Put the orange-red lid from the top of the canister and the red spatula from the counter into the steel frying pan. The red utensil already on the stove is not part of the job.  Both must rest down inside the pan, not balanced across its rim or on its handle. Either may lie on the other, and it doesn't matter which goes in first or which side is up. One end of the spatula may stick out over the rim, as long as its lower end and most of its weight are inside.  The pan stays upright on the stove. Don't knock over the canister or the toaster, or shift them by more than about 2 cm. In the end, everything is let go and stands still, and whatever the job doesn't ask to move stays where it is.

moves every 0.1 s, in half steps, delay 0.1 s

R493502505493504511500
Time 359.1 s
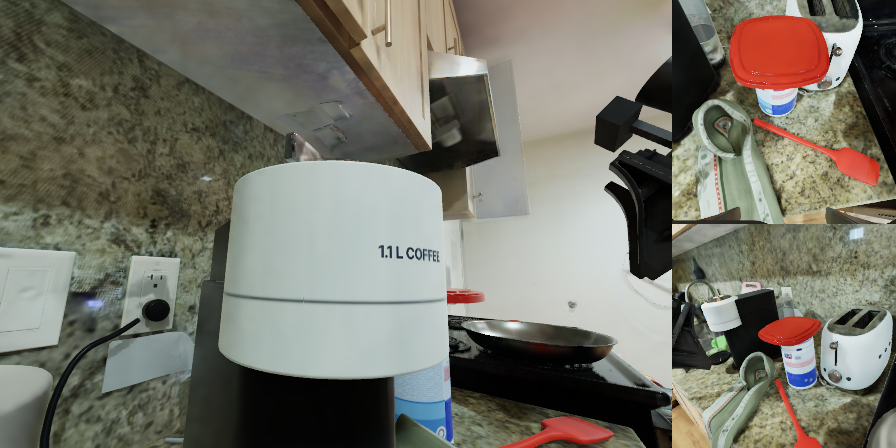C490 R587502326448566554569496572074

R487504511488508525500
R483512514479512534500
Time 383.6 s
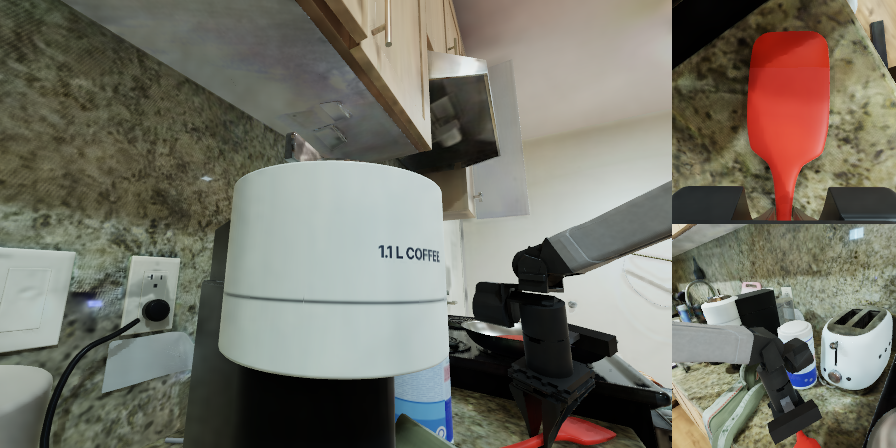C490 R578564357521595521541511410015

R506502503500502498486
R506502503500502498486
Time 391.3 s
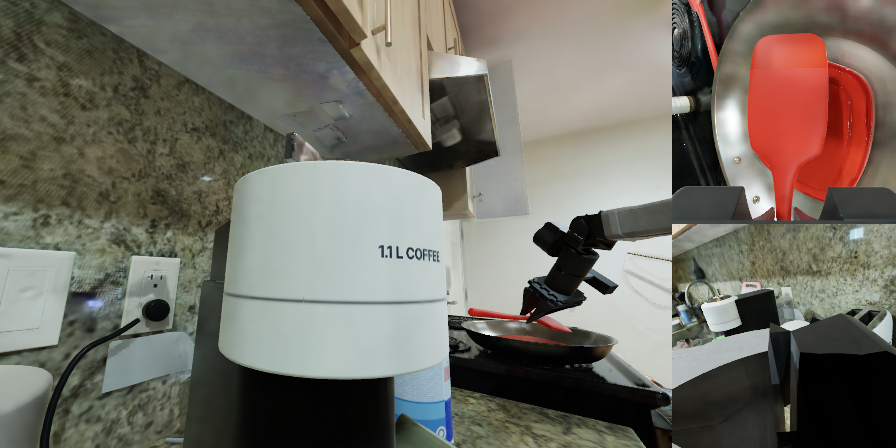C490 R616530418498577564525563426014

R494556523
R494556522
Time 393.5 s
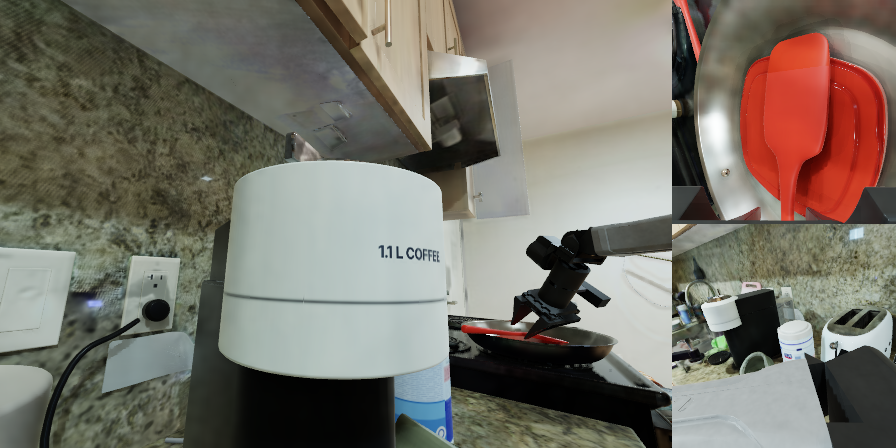C490 R615538421499578563524561425039

R504456462
R504426436
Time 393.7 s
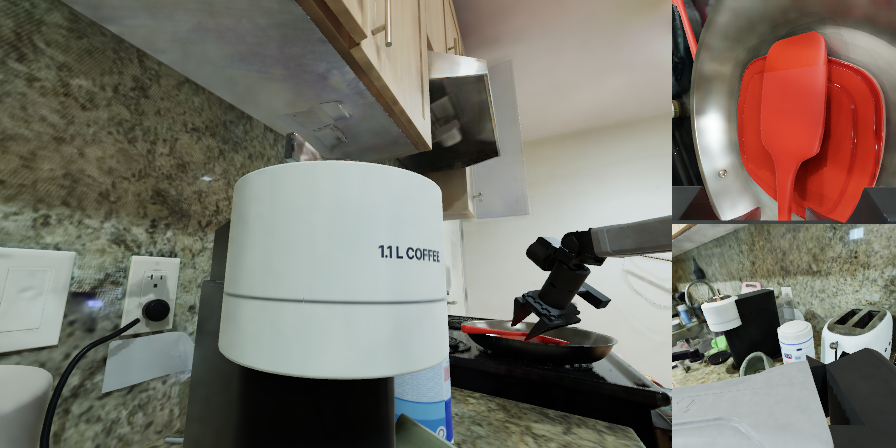C490 R615541419499580560525558423039

R506376422508500501500
R504356420512498501500
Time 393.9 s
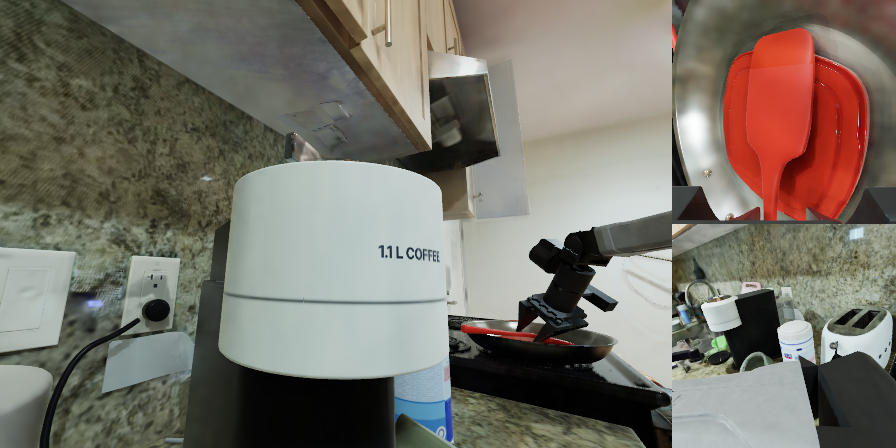C490 R615537414500581559524557421040

R503358426512498499500
R503400448510498499500
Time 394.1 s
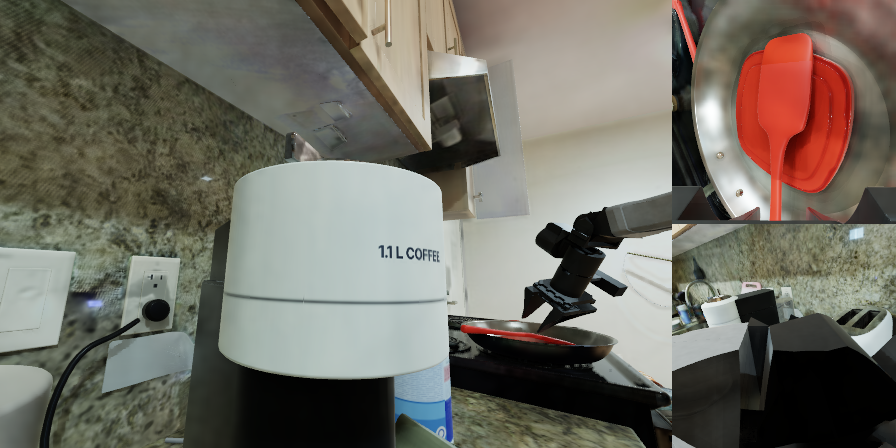C490 R615526409499579561524560424040

R501444468
R502480480
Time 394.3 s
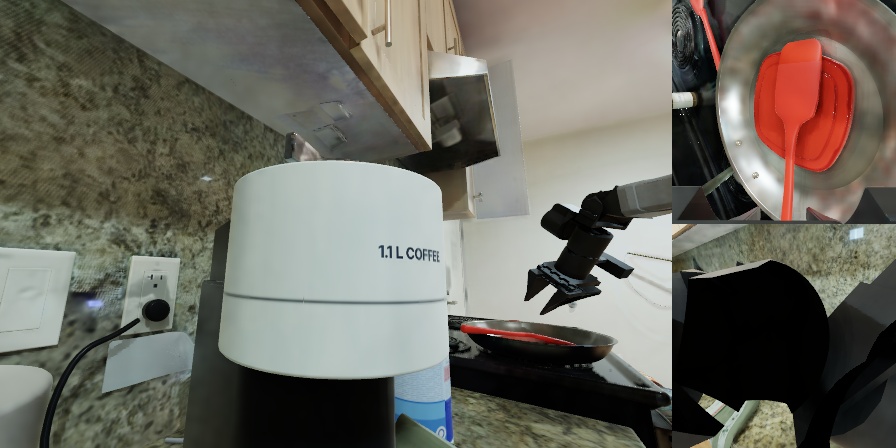C490 R615520407499577563524562425040

R504490482
R504486484
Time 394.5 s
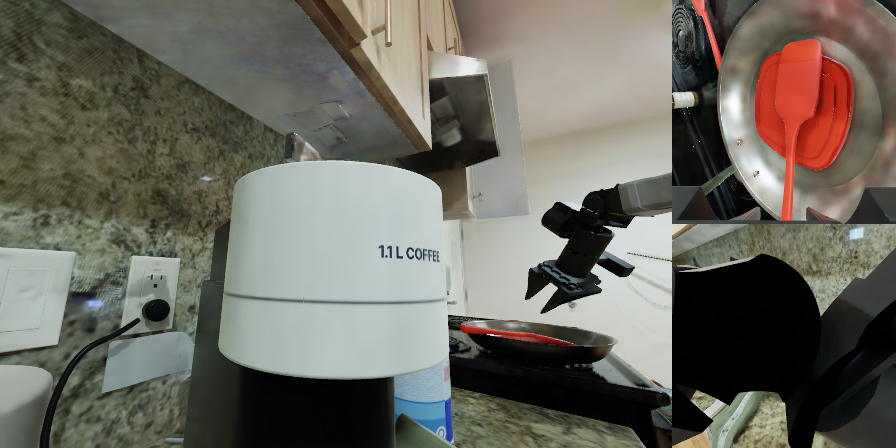C490 R615521407499578563525561425040

R504482484
R501476488
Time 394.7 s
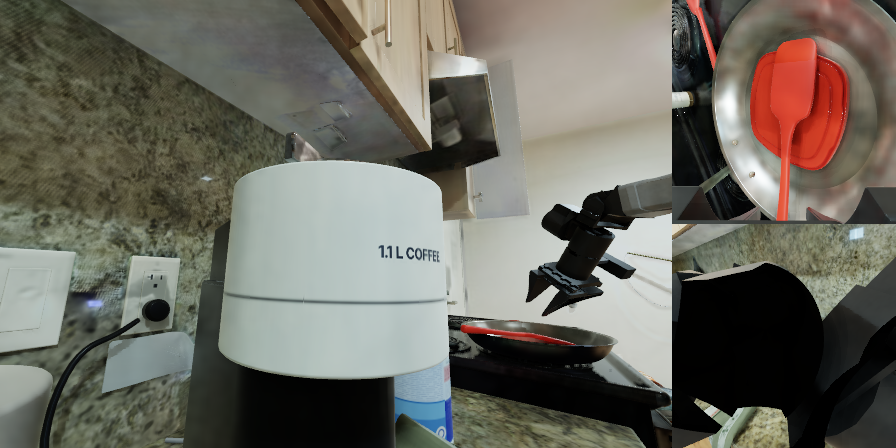C490 R616523406499579561525560424040

R501470492
R500474496
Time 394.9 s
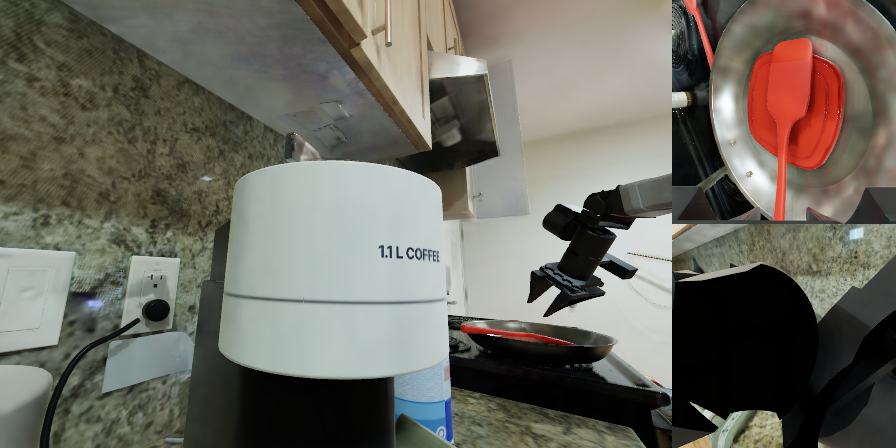C490 R616521405499578562525560424040

R500486498
hold
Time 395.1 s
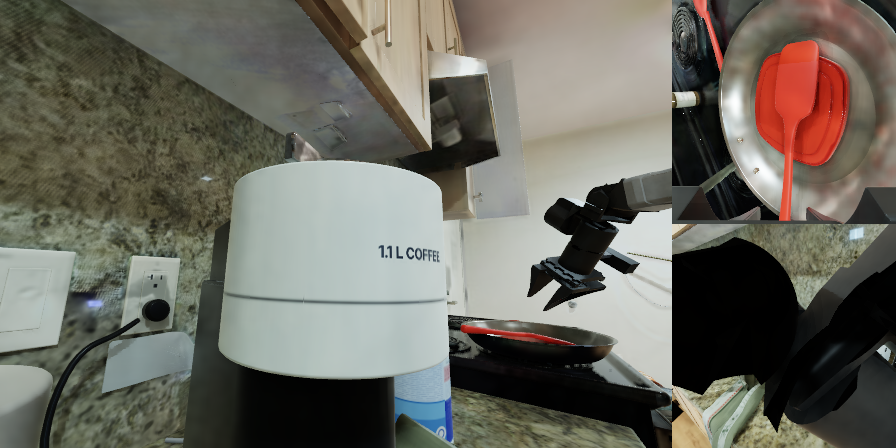C490 R616518405499577564525562425040

R500508500
R500508500
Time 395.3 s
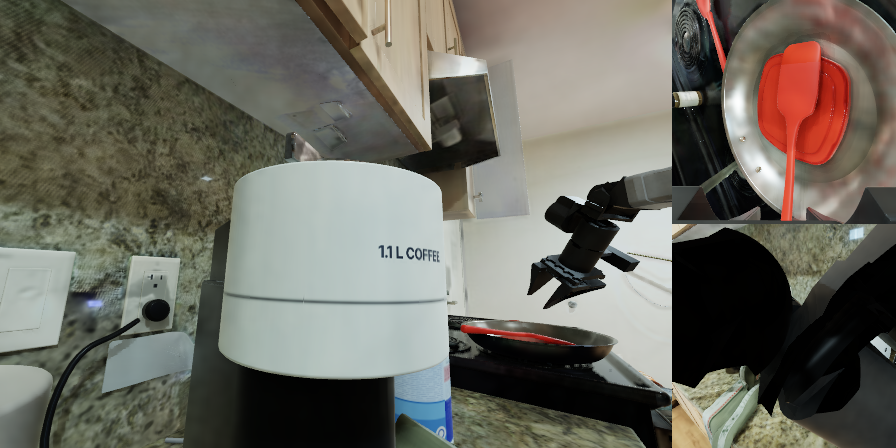C490 R616518405499577564525562425040

R500508500
R500506502
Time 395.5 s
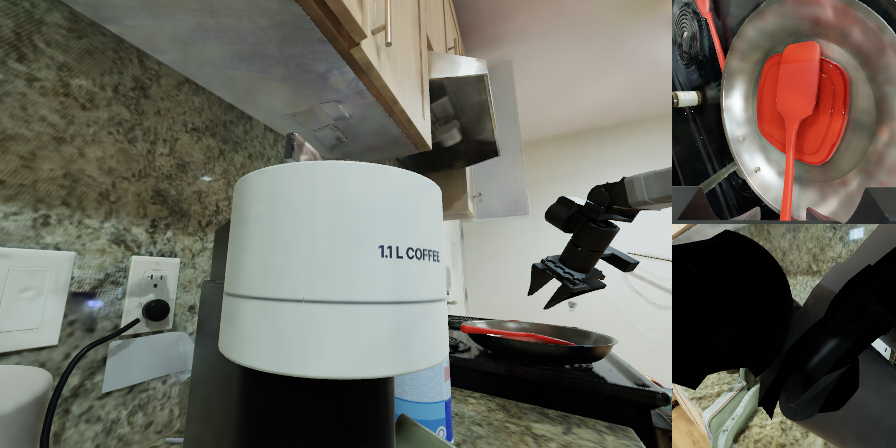C490 R616518405499577564525562425040

R500506502
R500506502
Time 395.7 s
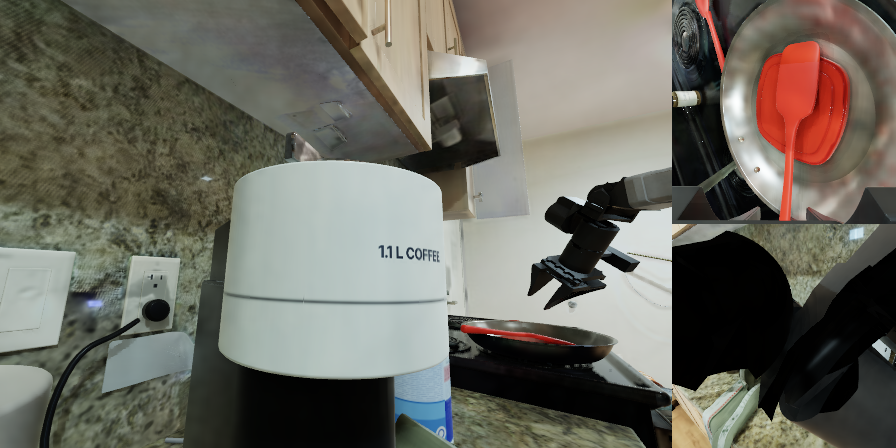C490 R616518405499577563525562425040

R500504502
R500506502
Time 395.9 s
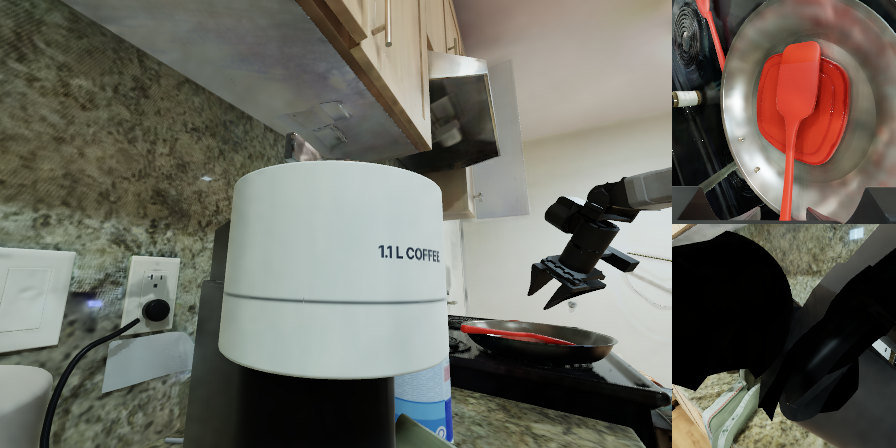C490 R616518405499577564525562425040

R500506500
R500506500
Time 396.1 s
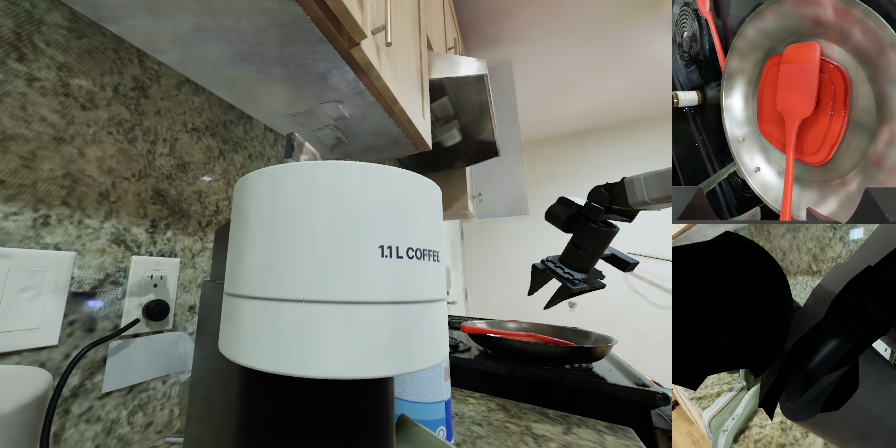C490 R616518405499577564525562426040

R500506500
R500504500
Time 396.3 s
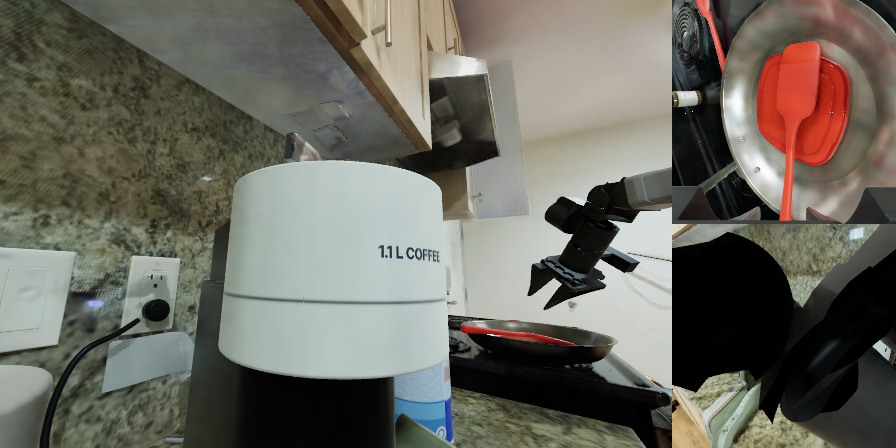C490 R616519405499577564525562425040

R500504500
R500504500
